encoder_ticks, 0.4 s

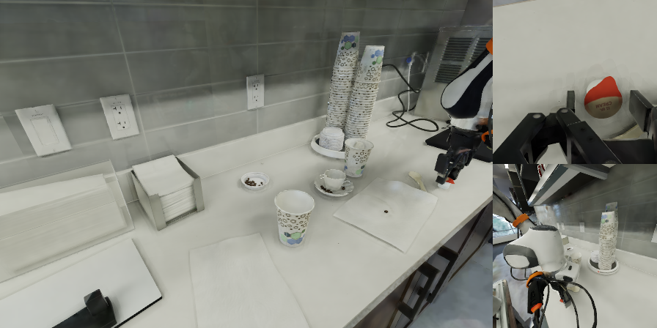R joints -13 6 -32 -148 8 154 -34, 306 -322 32, 0 1 -100, 30 95 1, 56. Camera 231 544 447, 67 -56 -48, -66 -75 -3
1897,2118,1682,365,2134,3796,1662,56

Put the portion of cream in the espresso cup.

1897,2118,1682,365,2134,3796,1662,36
